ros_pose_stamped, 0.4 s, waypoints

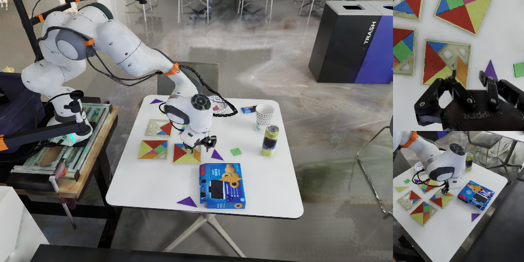R 589 -83 39, -4 29 -96, 99 16 1, 61. Camera 650 -979 920, -6 76 -65, 100 8 0
pose: {position: {x: 0.5891, y: -0.0835, z: 0.0385}, orientation: {x: -0.640, y: -0.754, z: -0.099, w: 0.108}}
gripper: {position: 0.0611}

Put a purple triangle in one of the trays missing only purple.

pose: {position: {x: 0.6584, y: -0.0777, z: 0.0217}, orientation: {x: -0.490, y: -0.872, z: -0.001, w: 0.001}}
gripper: {position: 0.0608}
